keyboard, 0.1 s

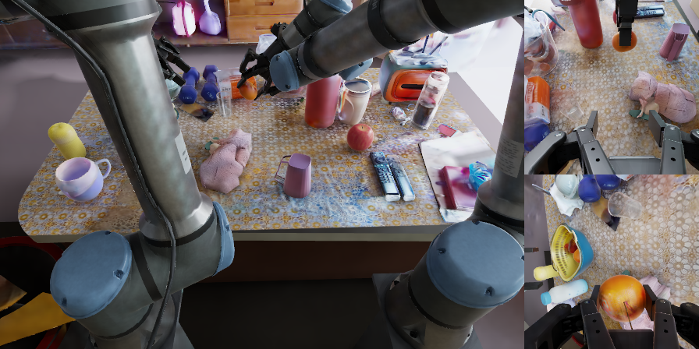R -43 476 756, -65 76 7, 76 65 -2, 51. L -214 442 776, 69 72 -2, -5 2 -100, 61. Camera 657, -1 73 68, 100 1 0

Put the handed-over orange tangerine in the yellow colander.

R> a14 r11 w6 q1 j3 x40 L> d15 r8 w1 q1 l3
